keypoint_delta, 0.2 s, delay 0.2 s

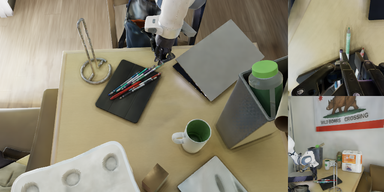R 60 914 638, -15 98 -11, 60 0 -80, 19. Camera 974, 0 89 46, 100 0 0

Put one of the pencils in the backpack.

R513519511496500504502500497
